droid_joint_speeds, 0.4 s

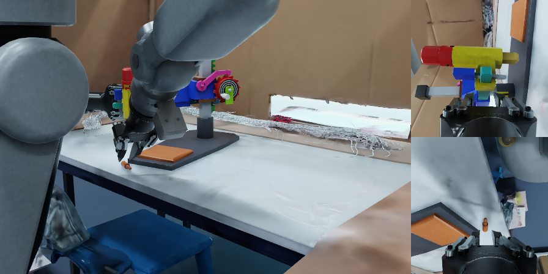R joints -34 35 -58 115 -150 19 -2, 229 12 24, 20 68 -70, -96 29 0, 23. L joints 38 -34 46 -75 56 -16 -57, 414 143 100, 54 -84 1, 3 1 -100, 38. Camera -270 -672 272, 71 66 -24, 68 -73 1

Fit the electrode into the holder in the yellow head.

[0.11, 0.09, -0.14, -0.07, 0.06, -0.02, -0.08, 1.00, 0.00, 0.00, 0.00, -0.02, -0.01, 0.02, 0.03, 1.00]
